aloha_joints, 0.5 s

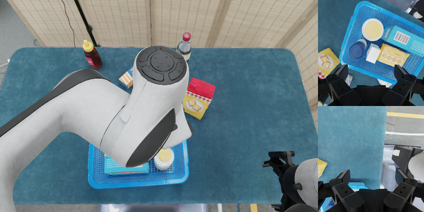R joints 1 -50 -7 -159 -5 108 34, 288 -279 321, 0 1 -100, -98 -18 -1, 85. L joints -8 -14 -22 -135 -5 122 76, 406 20 293, 1 2 -100, -55 84 1, 85. Camera 250 2 855, 36 3 -93, 12 -99 1
[-0.133, -0.249, -0.375, -2.354, -0.082, 2.121, 1.321, 1.00, 0.025, -0.879, -0.114, -2.768, -0.087, 1.892, 0.586, 1.00]

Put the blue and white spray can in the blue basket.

[-0.140, -0.348, -0.338, -2.418, -0.128, 2.084, 1.389, 1.00, 0.025, -0.879, -0.114, -2.768, -0.087, 1.892, 0.586, 1.00]
